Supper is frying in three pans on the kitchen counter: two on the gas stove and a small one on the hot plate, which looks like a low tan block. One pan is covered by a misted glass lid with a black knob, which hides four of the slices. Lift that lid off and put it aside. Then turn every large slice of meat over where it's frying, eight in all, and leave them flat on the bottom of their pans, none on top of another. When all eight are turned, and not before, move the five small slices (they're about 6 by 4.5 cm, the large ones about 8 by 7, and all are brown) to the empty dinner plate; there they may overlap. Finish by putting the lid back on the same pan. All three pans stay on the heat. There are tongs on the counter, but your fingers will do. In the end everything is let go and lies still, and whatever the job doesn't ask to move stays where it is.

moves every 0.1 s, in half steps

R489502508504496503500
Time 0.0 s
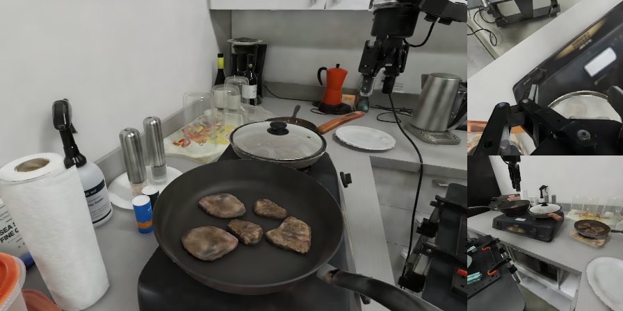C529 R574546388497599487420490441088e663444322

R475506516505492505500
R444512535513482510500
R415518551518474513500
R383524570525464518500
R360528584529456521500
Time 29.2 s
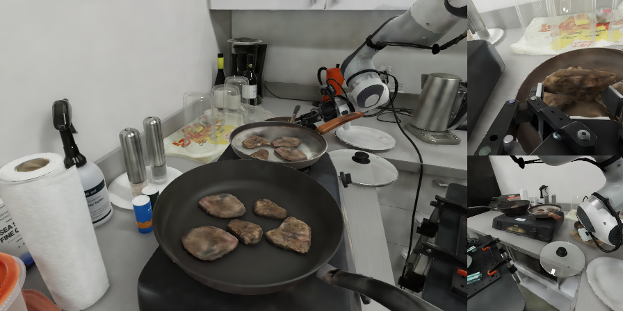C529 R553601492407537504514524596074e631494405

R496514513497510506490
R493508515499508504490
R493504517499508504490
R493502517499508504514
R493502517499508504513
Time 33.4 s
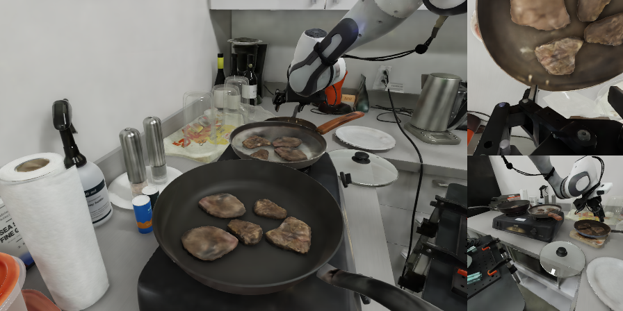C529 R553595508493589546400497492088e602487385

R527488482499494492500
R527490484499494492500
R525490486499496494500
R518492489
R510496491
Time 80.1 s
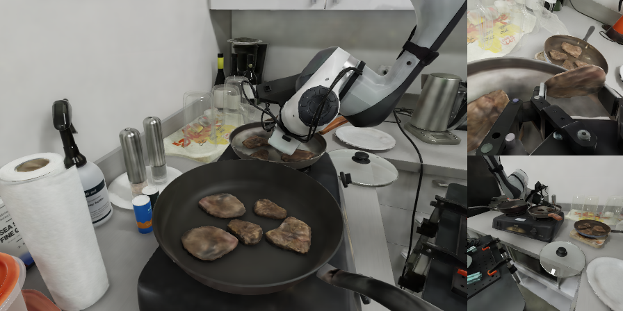C529 R537579437502544590596474510069e609460358

R488512510
R486504510
R486500510503498505490
R486500510503498505519
R486498510503498505519
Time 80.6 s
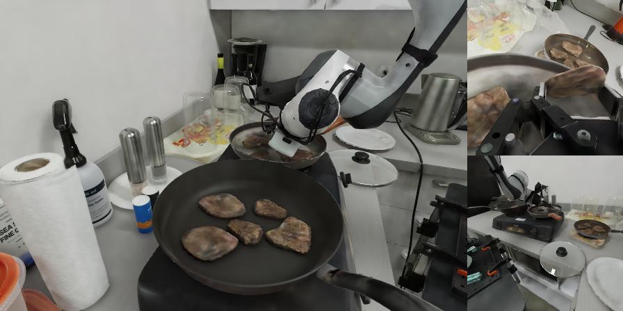C529 R537580438502544590596474511072e609460359

R486500510503498505519
R489502504501498504513
R492504501502500502505
R496504497
hold
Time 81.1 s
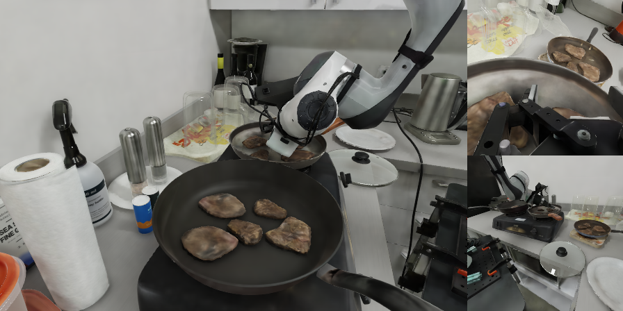C529 R535580439500543590596475511088e608461359

hold
hold
R504496503
R502496500
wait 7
R502490498494500499500
R502482498488500498500
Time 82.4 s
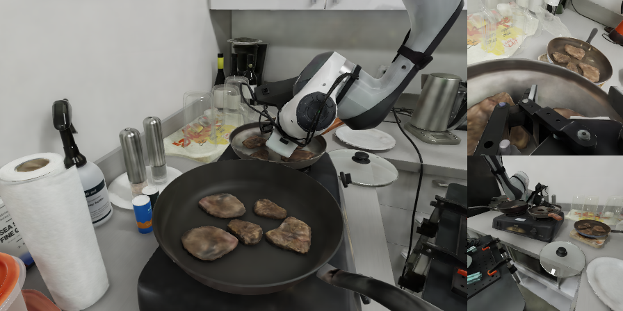C529 R535580439501543590596475511088e608461359

R503464492480496497500
R504450487472494497500
R507440469475484502500
R512438449483476507500
R523456409491464515500
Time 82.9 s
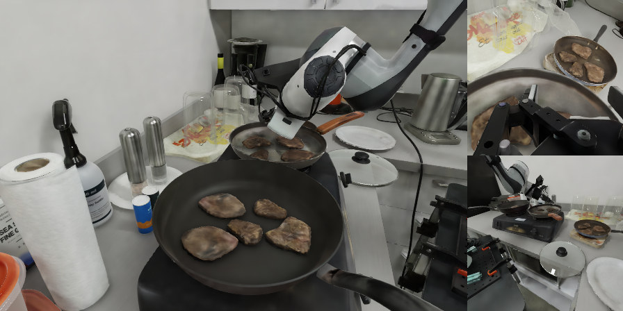C529 R533572436494551586596479520088e615455355

R528474379499452520500
R535490350492442523500
R540500334484438522500
R542500343475442514500
R544494357472450510500
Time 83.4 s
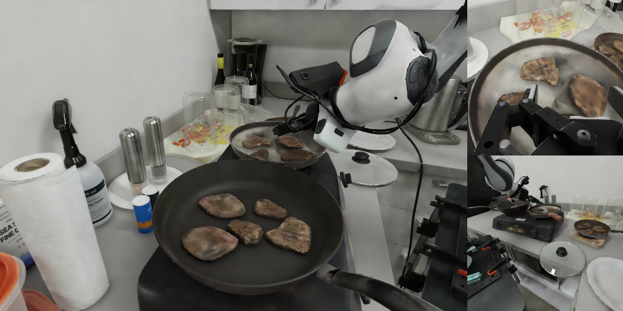C529 R533572411458554573584493554088e627448346

R538490391477462504500
R534490418481472503500
R527492450488484500500
R521496471492492501500
R517498485494496499500
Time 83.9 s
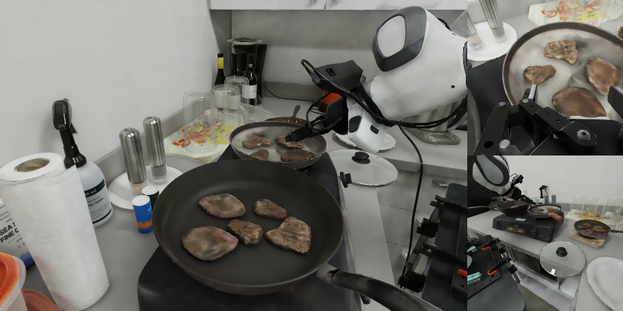C529 R536571399447559562576499565088e634445341

R516500488
R516500490
R516500490
R513498494
R509496495
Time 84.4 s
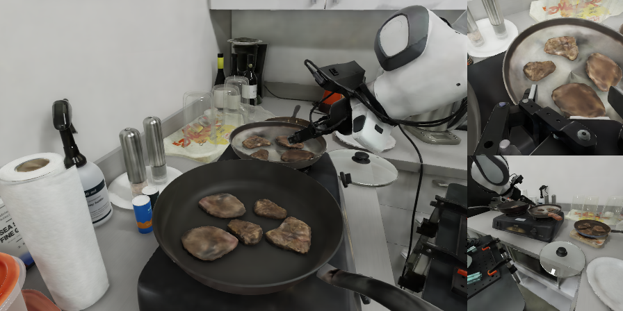C529 R537571398447560560575500566088e635445340

R505496497
R500496498
hold
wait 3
R490502513
R480502523
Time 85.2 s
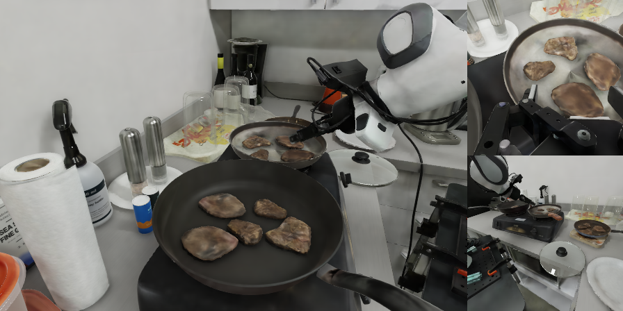C529 R538570398447560560575500566088e636445340

R455504549
R431508572
R409522595
R397538609
R397556611497496493500
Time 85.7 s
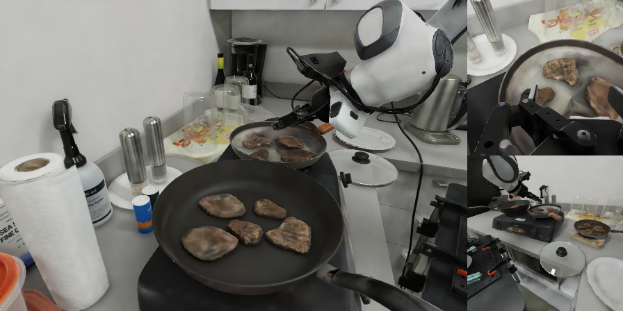C529 R528568410446558561576502565088e630447347

R400570605497496493500
R412580589497496493500
R423584576497496493500
R440582555497496493500
R455578541499496494500
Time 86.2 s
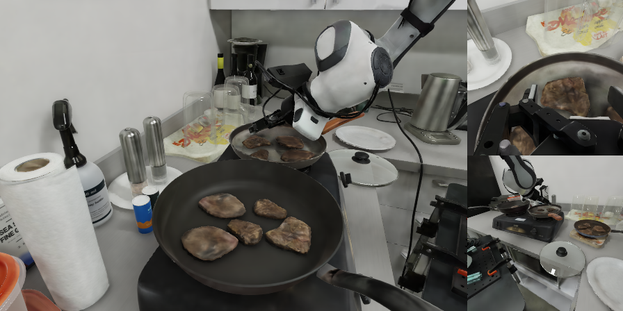C529 R516577423446559560576502565088e617456360

R469572527499496494500
R479564519
R483554515
R486546514
R486536512
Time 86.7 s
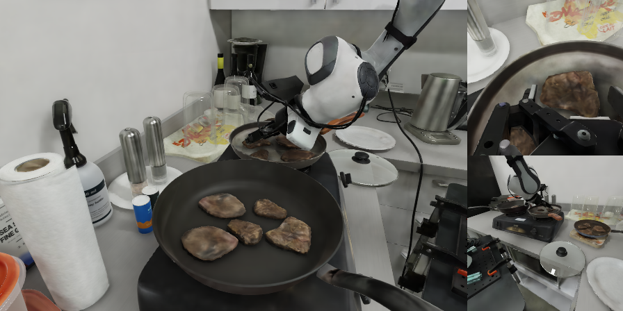C529 R514585425447561559574501567088e613460364

R486530512
R486524510
R488520510
R488518510
R488518510
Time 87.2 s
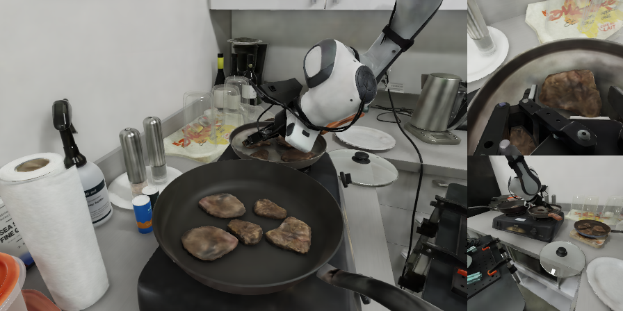C529 R514587426447561559574501567088e612461365

R489516506
R491514505
R494508501502500500460
R494500499502500500460
R499498496500500500460
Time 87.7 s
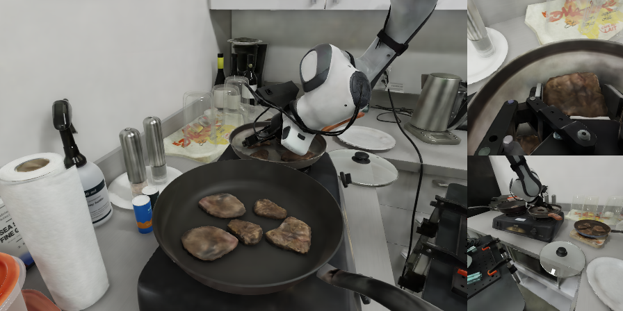C529 R512588427446560560575500567074e610463366

R505502497500500500460
R507502497500500500460
R507502497500500500460
R507490497498500500460
R507478497
R507442497
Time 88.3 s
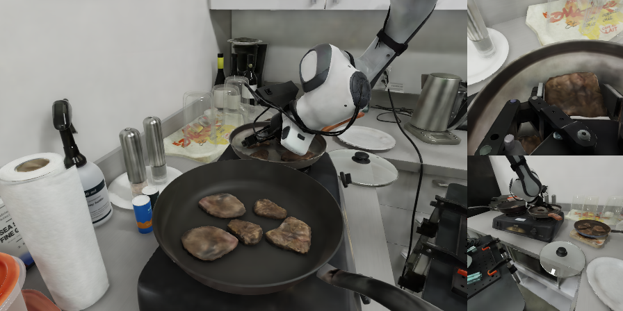C529 R512588426446560560574500567072e611462366

R507406497
R508384499
R510374500
R512404498
R515438494
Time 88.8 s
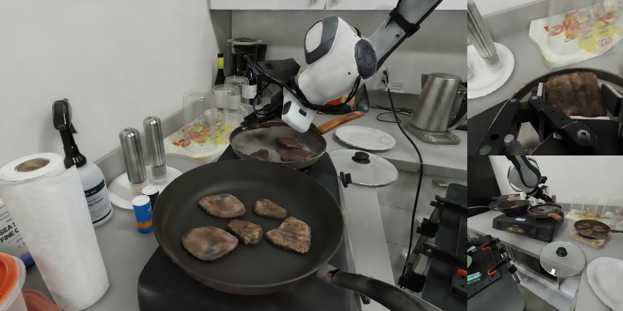C529 R511574427445559559574502567072e615457362

R515466492
R515482494
R511486496
R508486499
R504490501
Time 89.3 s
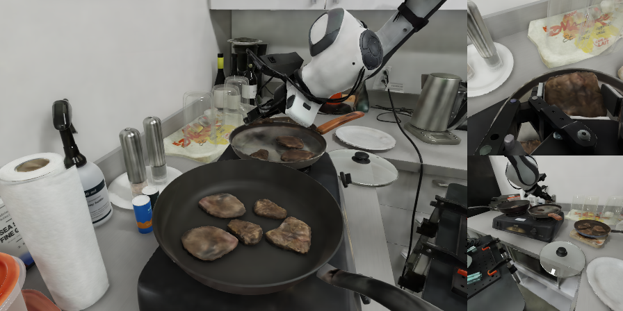C529 R513571426446560559574501567072e618456360

R502494500
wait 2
R498502500
R496502501
R496502501
R496502501
R498502502
R498502502
R498502502
R498496502499506506490
R498492502496514510490
R499478504490530525490
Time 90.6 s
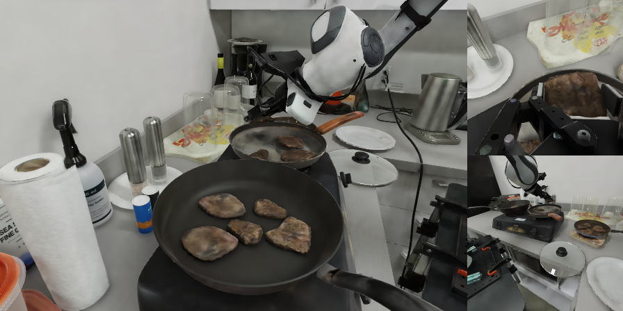C529 R513570426447560560576503564072e618455359

R501466504486544538490
R506456503483560552490
R511450498480570562490
R515452496478576569490
R519458495480580574490
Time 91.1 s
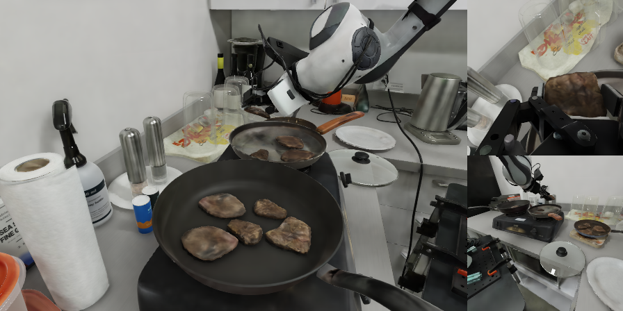C529 R512564428454553572588537529072e619453356

R521464497481580576490
R522468500481580576490
R520470499483578578490
R520470501485578579490
R518470501489578579490
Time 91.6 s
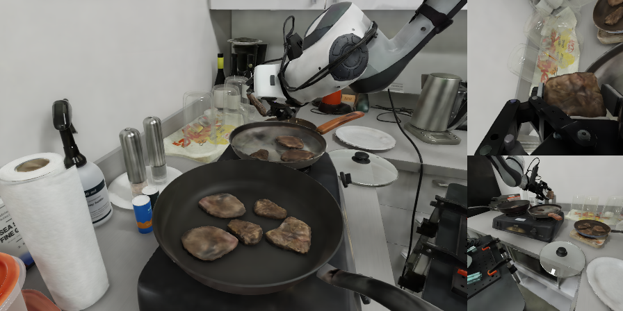C529 R515560428472546584564574482072e618453353

R516472501491578580490
R512472502495576582490
R505474505497576583490
R503478509500576583490
R499482508503578582490
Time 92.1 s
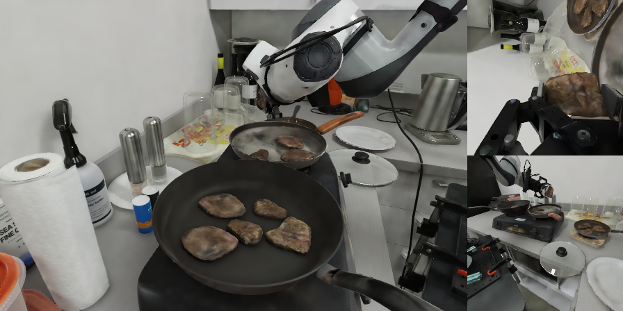C529 R519554427493541591507591459072e616453351

R497484508505578582490
R497486508507578582490
R497486508511578581490
R496484510515578580490
R497488508518578578490
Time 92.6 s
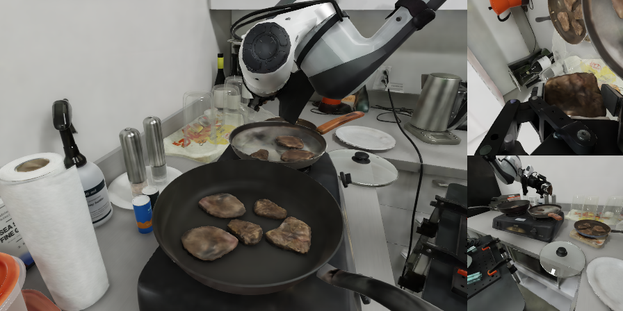C529 R521551428517541590445580474072e609458352

R497492508522580577490
R499502508524582575490
R499510508526582573490
R499518508531582572490
R500522510535584569490
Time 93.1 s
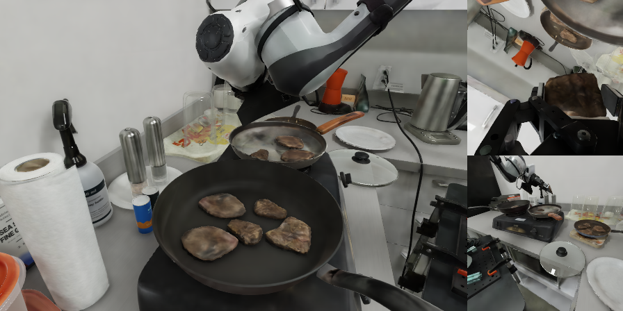C529 R523551428540543581413545519072e600465354

R501532508538586565490
R501538508541586561490
R499566508542582555490
R499588508542580552490
R499612506538570541490
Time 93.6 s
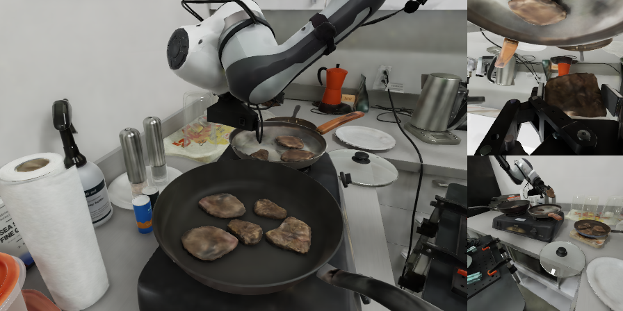C529 R524560428559547566424504565072e589478357

R499626506533560532490
R499616506527546523490
R499600504520534513490
R497570504515522509490
R498548502510516504490
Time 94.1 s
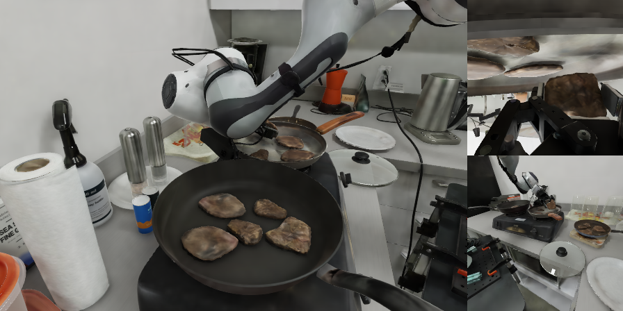C529 R524580429566548558440487579072e581493360

R500530502508512501490e479542490
R502520502506510501490e484532487
R502512502506508499490
R497508504506504501490
R497508506504504501490
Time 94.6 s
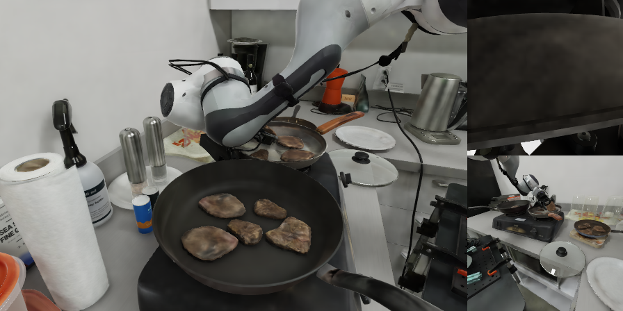C529 R524583428567547557442486580072e579497358

R501506506
R501506506504504501515
R503504507504504501515
R501504506504504501515
R501504506504504501510
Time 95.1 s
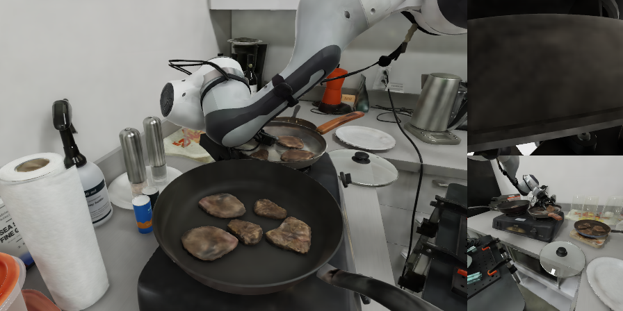C529 R524583429567547557442485580087e579497358

R501506504
R502506502
R502504502
hold
hold
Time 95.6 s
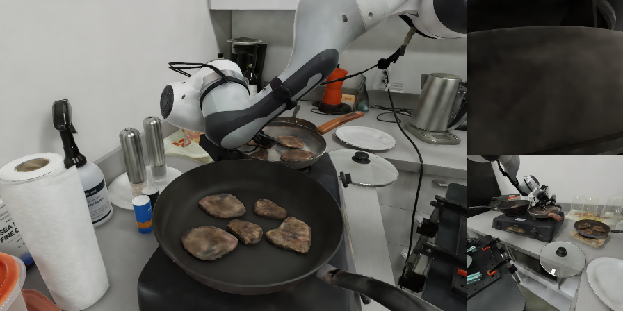C529 R524584430568547557443484581087e579498359

R502496498
R503496496
R503496496
hold
hold
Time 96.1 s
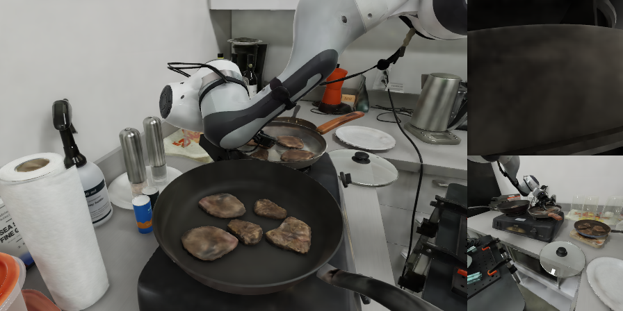C529 R524584429568546557444484581087e579498359

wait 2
R502490500495500505500
R502480500492500511500
R500458500483498515500
R500438498476494520500
R501428492465484506500
R505422485457476491500
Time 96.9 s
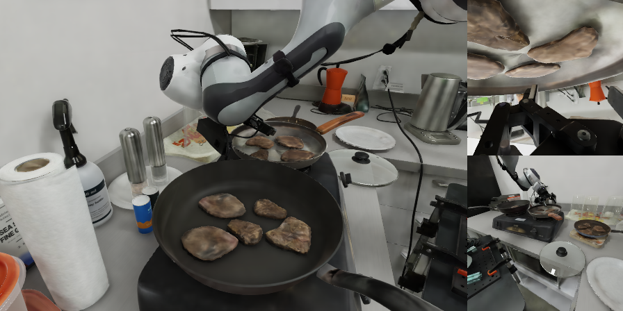C529 R522576429565555552444489582087e582492360

R504436476448466469500
R505454468443458454500
R504472464433450448500
R498482465425446449500
R493482470418444454500
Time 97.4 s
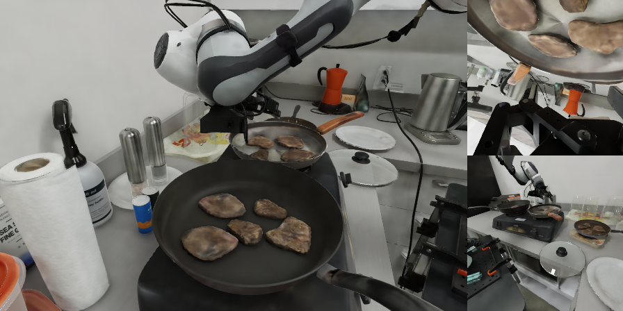C529 R522569423567556548428534560087e583488359

R490482472414444457500
R492482474411442463500
R492482474411442465500e516482513
R492480472412440467500e518478511
R493476468412436469500
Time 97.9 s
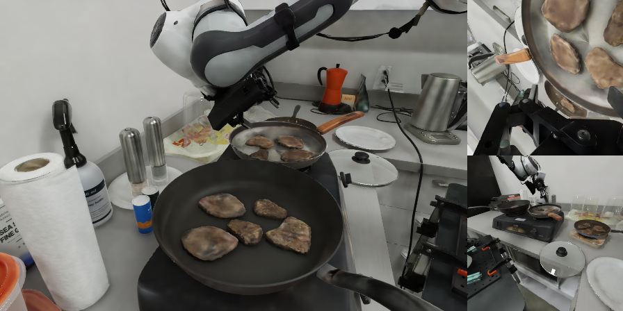C529 R520567418566564539429570505087e585487361

R491476466413434472500
R493476466415432474500
R495474469417430476500
R495474471416428478500
R497474471418426480500
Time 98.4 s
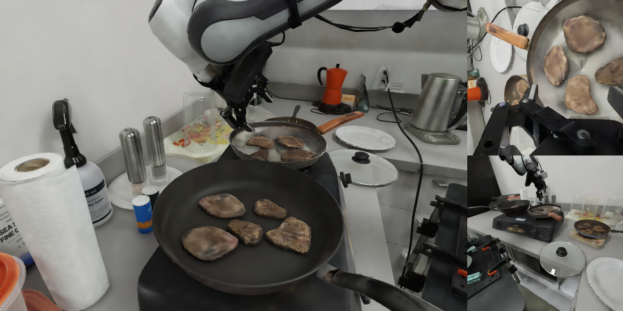C529 R518565411563572530453566441087e587485363

R497474471420424481500
R497474469422422483500
R495474469423422485500
R495474469425420488500
R497472469427418490500
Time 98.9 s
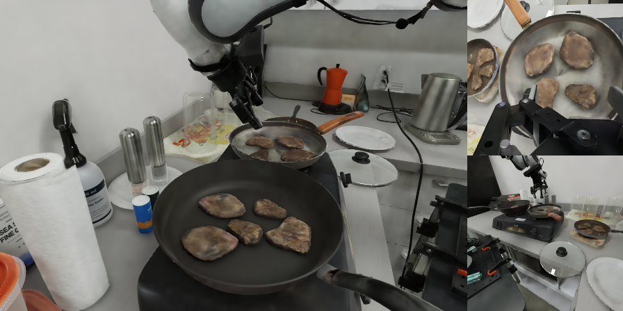C529 R516563405558579521496528404087e590484366

R497472469429416490500
R497472469430416493500
R499472469434414495500e529466507
R499474469434412497500e530466505
R499474471437410500500
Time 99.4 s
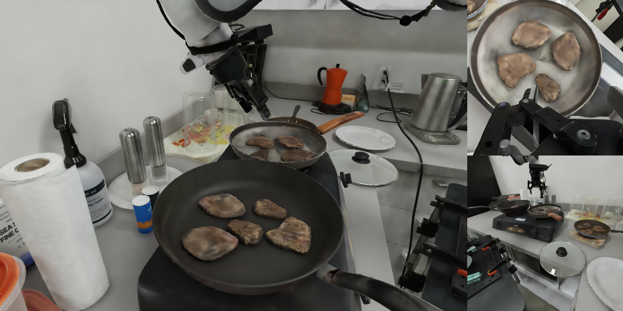C529 R515560399554583512545483413087e592482369

R495474471439408504500
R495476471440408506500
R495478471440406506500
R496478473442406509500
R494480473443406511500
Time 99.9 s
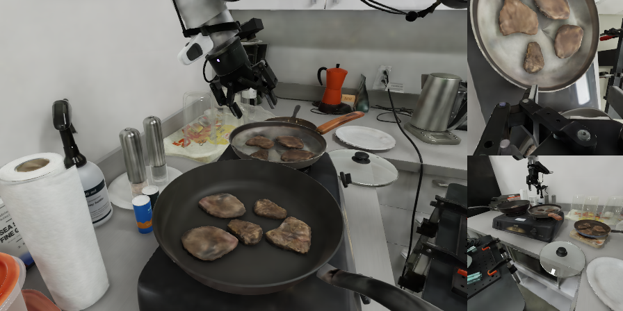C529 R513557393548588505582457462087e595480371

R492480472445404513500
R493480470447404516500
R493480468449402516500
R493482468450402518500
R491482468452402520500
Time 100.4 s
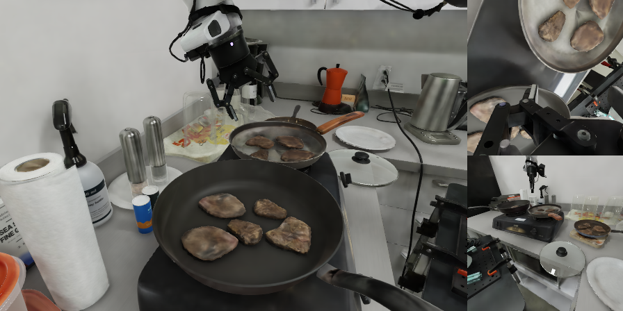C529 R511554388541591498588462529087e599479375

R491482468454400521500e537470510
R491484468454400521500e537472510
R491484468456400523500
R493482470462408522500
R494482473466414523500
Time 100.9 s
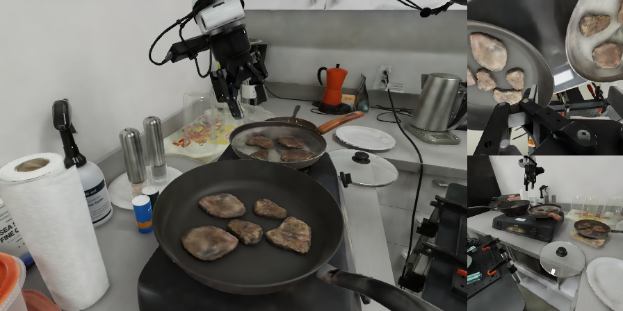C529 R509552382534594491557487581087e603477377

R495486479475434518500
R495490483481448515500
R496496487490468513500
R493498491494480509500e515500517
R495500493499488508500e514502514
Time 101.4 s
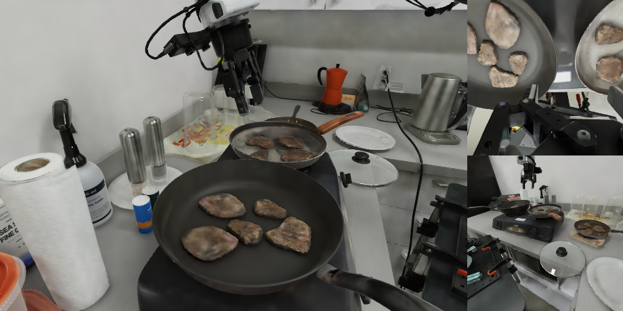C529 R509550380531594488536500593087e605477379

R494500497501492508500
R497500504503492507500
R497500506505494505500
R495498505505494505500
R495500503503496505500
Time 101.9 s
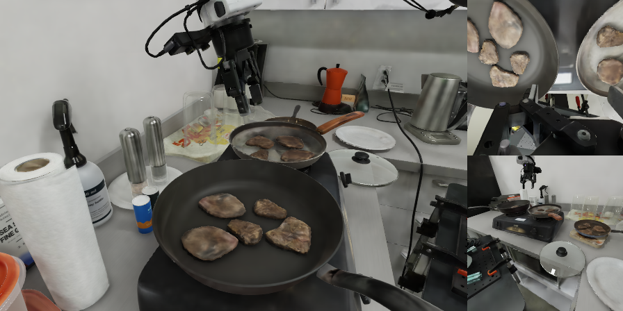C529 R509550379530595489534501594087e606477381

hold
hold
hold
hold
hold
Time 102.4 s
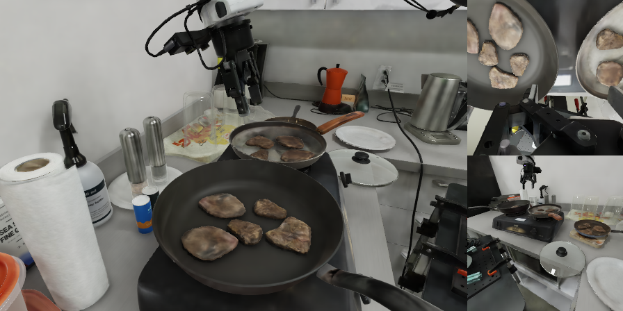C529 R508551380529595489533501594087e607477380

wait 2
R501500494510504500500
R500504488518508501500
R498512473540516505500
R498518461558524507500
R499526445579532515500e512432429
R501530435591538523500
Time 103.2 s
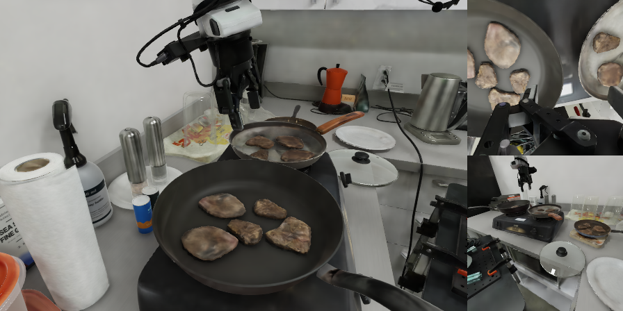C529 R506555373523597511544479588087e607472375

R504534430595538538500
R505536432595536548500
R506536436587530565500
R504536438579526576500
R501536433560516589500
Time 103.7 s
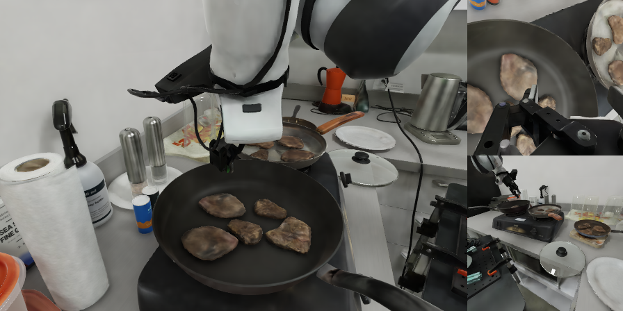C529 R504564357498582557569460560087e606463360

R500536427549508597500
R498534429531498596500e522458416
R497530431518492590500e514468427
R497518447506492572500
R496506461501492557500
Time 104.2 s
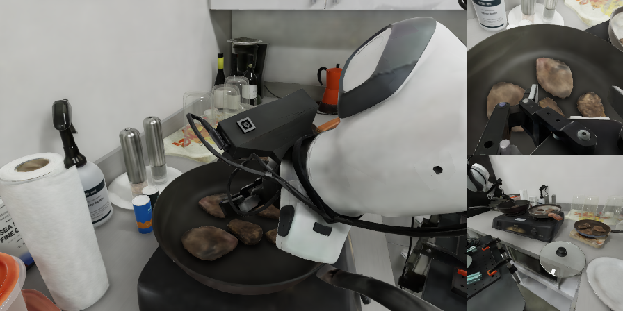C529 R503573342458560568580489559087e607458350

R493494479498496538500
R493488491498500524500
R492484499499502516500
R490482498500502512500
R490484498498502510500
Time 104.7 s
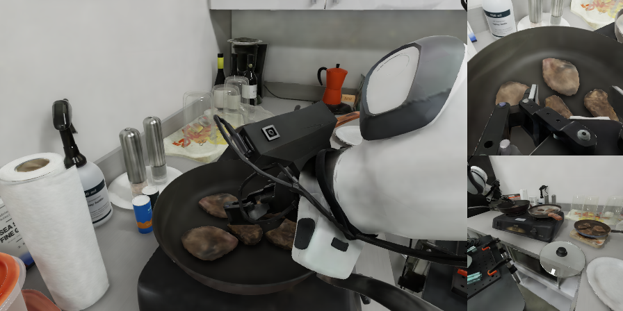C529 R503573341451556567580497560087e607457348

R492486499498502510500
R492488499499502508500
R494490499
R498496498
hold
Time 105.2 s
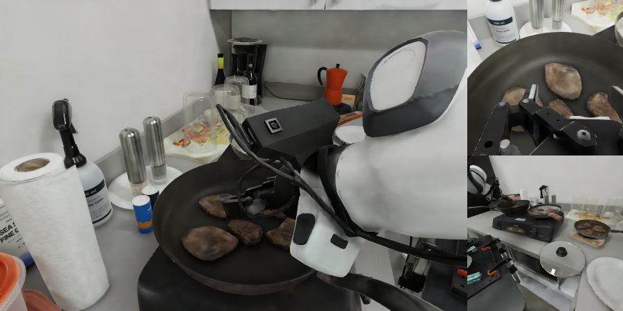C529 R502571341450554568580500560087e608457346

hold
R502504502
R502504500
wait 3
R495506507
R487510516500498500500
R472518536500494500500
R457528554498492500500
R447542566498490498500
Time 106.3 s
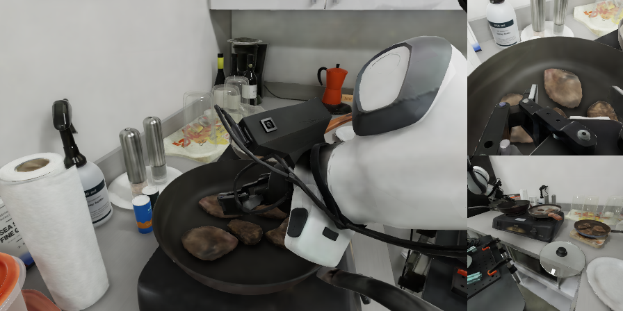C529 R500573346447553567578500562087e608457348

R439552573496490497500
R444562560496492497500
R450566542496494497500
R462566520496496497500
R473562506
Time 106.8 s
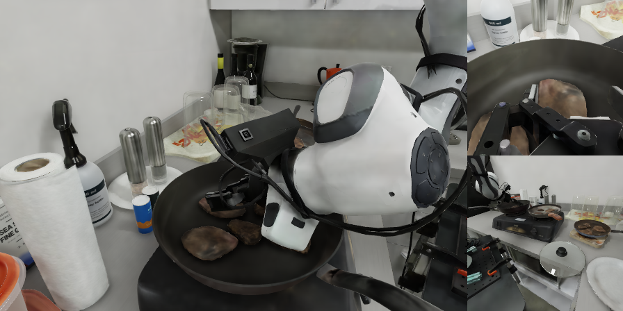C529 R494581356444553564575499566087e603463355

R478552498
R480542497
R482530497
R482522497
R484514499
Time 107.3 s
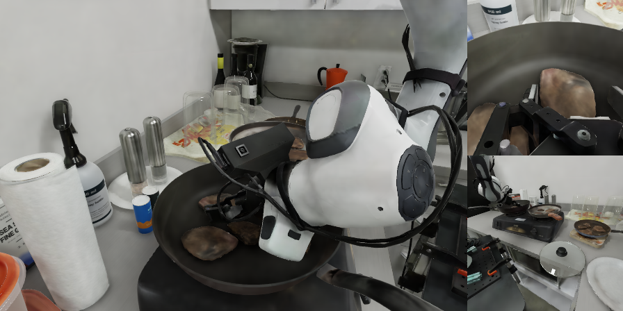C529 R493587356444555562574500567087e600467358

R486510500
R486508502
R486506502
R486506502
R488508500
